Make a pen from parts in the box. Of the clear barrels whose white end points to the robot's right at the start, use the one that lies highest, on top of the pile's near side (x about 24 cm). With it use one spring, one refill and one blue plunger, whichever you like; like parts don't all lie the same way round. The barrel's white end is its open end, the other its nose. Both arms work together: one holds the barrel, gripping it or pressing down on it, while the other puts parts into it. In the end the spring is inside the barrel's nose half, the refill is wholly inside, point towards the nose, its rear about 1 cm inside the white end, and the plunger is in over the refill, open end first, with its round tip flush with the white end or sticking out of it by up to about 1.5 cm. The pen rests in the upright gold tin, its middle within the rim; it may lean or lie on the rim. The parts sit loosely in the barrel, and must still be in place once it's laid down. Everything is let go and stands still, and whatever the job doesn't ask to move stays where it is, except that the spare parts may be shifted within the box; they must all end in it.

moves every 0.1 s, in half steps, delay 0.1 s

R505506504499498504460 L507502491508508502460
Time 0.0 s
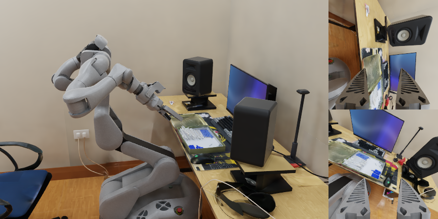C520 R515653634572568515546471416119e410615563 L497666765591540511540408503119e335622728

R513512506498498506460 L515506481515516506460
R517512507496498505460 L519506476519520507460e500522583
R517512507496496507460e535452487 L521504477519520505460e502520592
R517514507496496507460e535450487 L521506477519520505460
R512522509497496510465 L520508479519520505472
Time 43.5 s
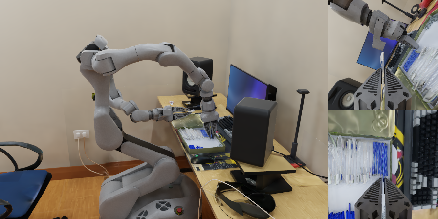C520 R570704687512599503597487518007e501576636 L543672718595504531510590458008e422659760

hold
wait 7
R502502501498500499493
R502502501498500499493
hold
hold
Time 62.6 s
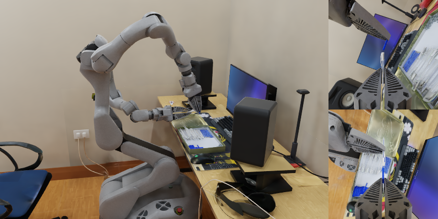C520 R550664693529596504586472543004e489540623 L543672718595504531510590458008e422659760

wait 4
R498500501
R498502501
R497504503
R497504503
R496506505
R496506505
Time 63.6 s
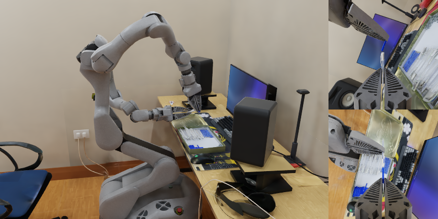C520 R549664694529596504586473543004e489540624 L543672718595504531510590458008e422659760

R496506505
R499506504
R499506502
R501506502
R499504502
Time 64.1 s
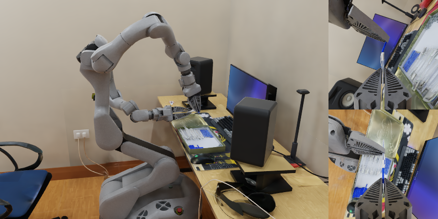C520 R549665694528596504586473543004e490541624 L543672718595504531510590458008e422659760

R499504502
R501504502
R501504502
R501504502
hold
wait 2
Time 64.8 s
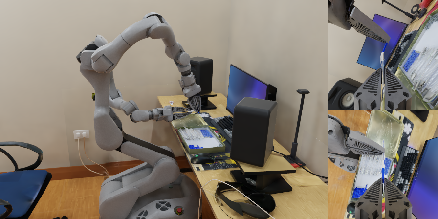C520 R549665694528596504586473543004e490541626 L543672718595504531510590458008e422659760

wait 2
R499496502491502495500
R497492503480506490500
R495492503477508487500
R495492503477508487500
R495492503475508487500
R497492503475508487500
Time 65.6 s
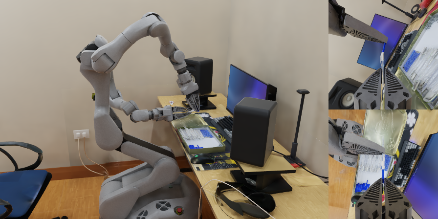C520 R548663695536592487586472542004e489541641 L543672718595504531510590458008e422659760

R495492505477508487500
R495492505476508489500
R496498507485504494500
R497504510495500496500
R498504506
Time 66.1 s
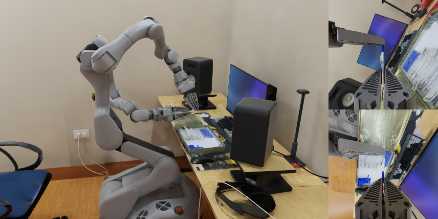C520 R547662697542586470586472542004e486545660 L543672718595504531510590458008e422659760

R498504506
R498504506
R498502506
R498502506
R499502504
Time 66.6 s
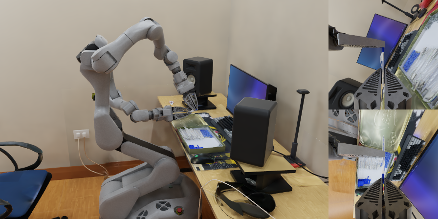C520 R547664699542586470586472542004e486547661 L543672718595504531510590458008e422659760

R499502502
R499502502
R499500502
R499500502
R499500502e506512500
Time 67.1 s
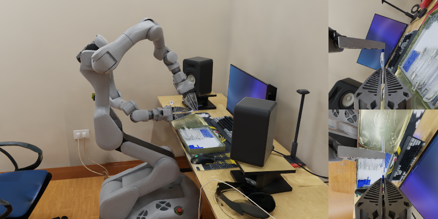C520 R546664700542585470586472542004e486548662 L543672718595504531510590458008e422659760

R497502503e506512500
R498504499
R500502500
R499502502
R499502502
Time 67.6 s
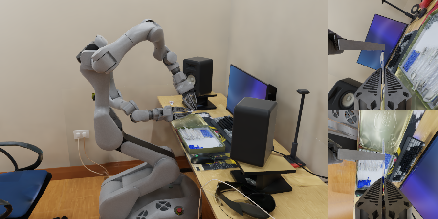C520 R546665701542586470586472542004e486549663 L543672718595504531510590458008e422659760

R499500502
R499500502
hold
hold
hold
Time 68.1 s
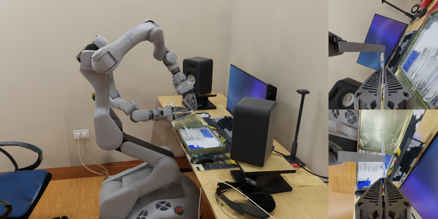C520 R546665702542586470586472542004e486550663 L543672718595504531510590458008e422659760

hold
R501498498498500499514
R501500498498500499507
hold
hold
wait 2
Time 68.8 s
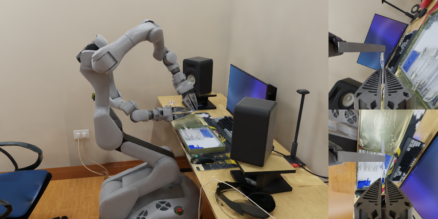C520 R546665702543585470586472542011e486550664 L543672718595504531510590458008e422659760

hold
R500496492
R502490486
R505484483
R507482481
R507484483
R506486485
